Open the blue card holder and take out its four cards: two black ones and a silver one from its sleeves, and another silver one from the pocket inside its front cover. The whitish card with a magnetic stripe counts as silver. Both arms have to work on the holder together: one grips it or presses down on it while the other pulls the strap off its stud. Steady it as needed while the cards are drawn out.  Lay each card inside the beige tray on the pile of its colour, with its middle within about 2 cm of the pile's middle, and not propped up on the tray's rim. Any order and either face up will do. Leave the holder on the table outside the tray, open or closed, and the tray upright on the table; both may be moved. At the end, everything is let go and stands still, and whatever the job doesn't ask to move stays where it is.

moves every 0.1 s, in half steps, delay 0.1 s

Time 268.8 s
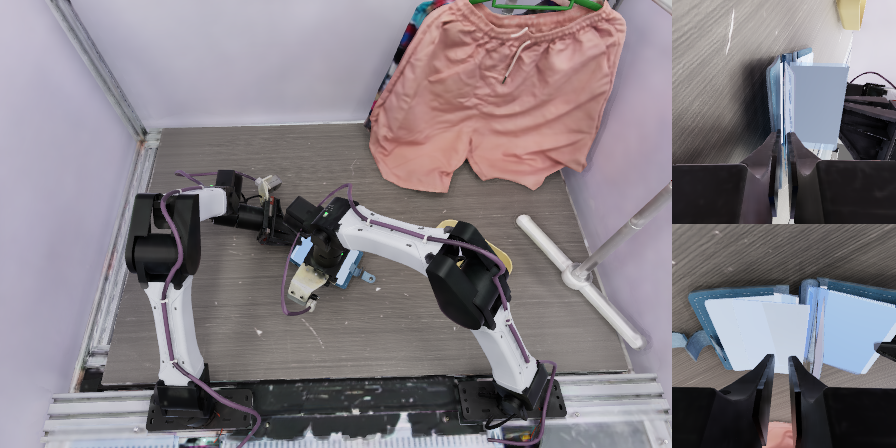C560 R493717351486599507412485544014 L477718363592539502539409486005

R467488515503502510500
R463488517505502514500
R464490516505502514500
R463492517504502515500
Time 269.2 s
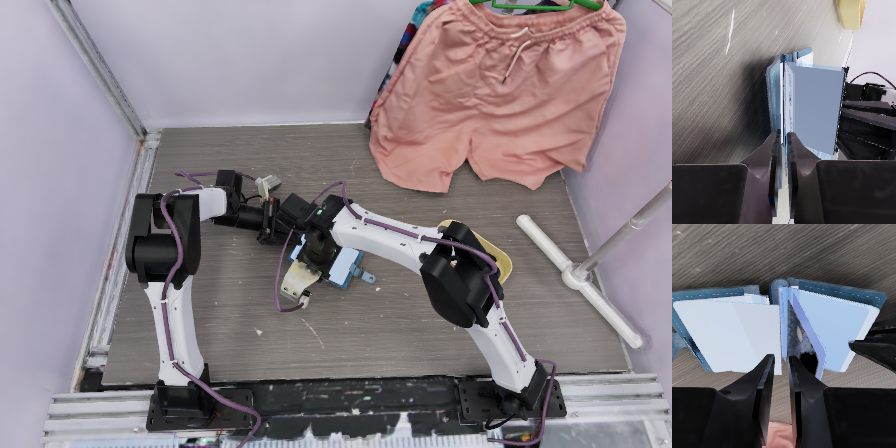C560 R490717353484598509412482543014 L477718363592539502539409486005

R462492514504502515500
R462492514505502516500
R463490513505502516500
R463492513504502518500
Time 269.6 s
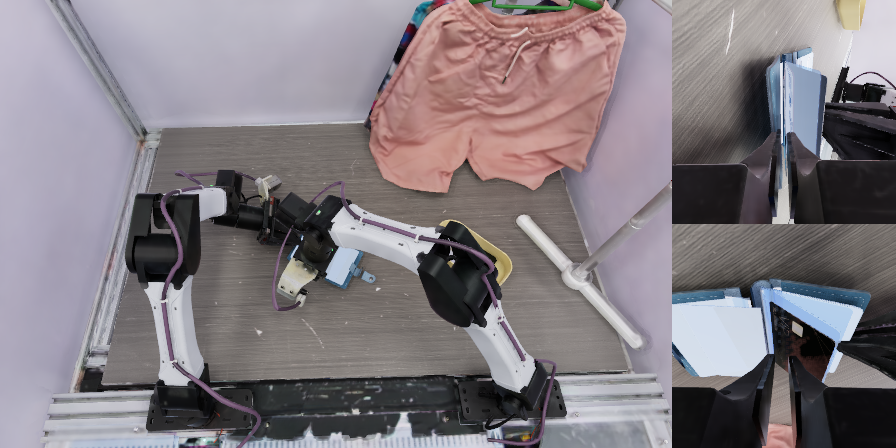C560 R487717354481597511412478543014 L477718363592539502539409486005

R467494511503502517500
R474496505501502513500
R482498501500502510500
R487500498497502508500
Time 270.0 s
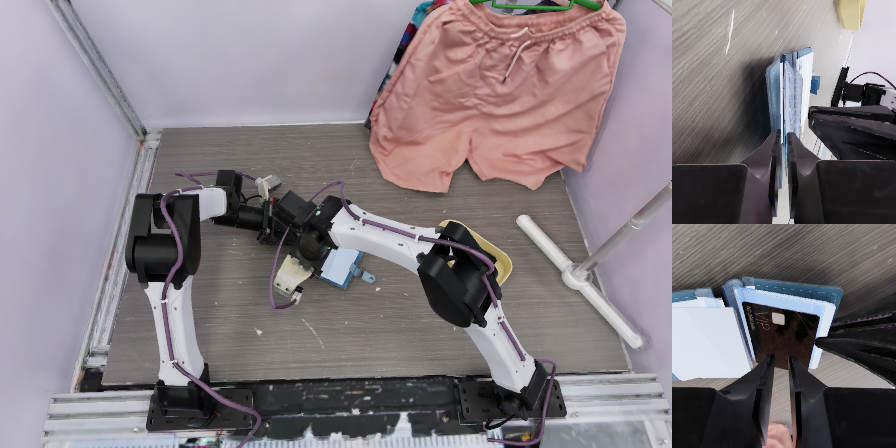C560 R484716356476596514414472542014 L477718363592539502539409486005

R488502496497502508500
R491502496495502506500
R491502496496502505500
R491500496496502505500
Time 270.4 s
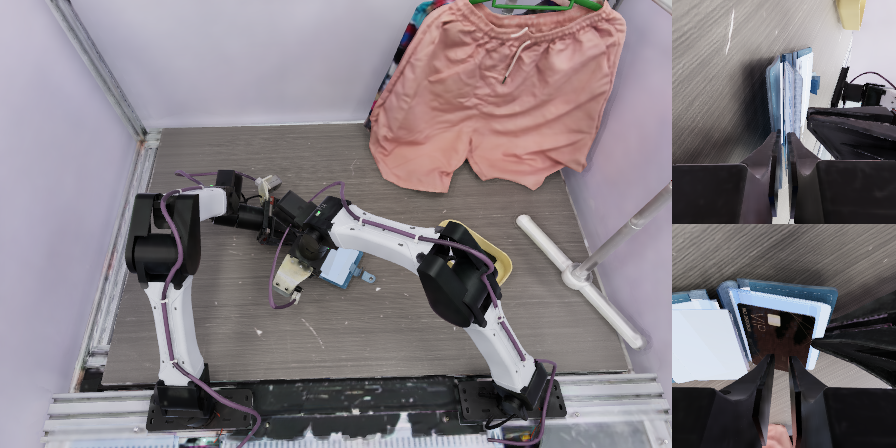C560 R483717356475596514414471542014 L477718363592539502539409486005

R495500496
R497500498
hold
hold
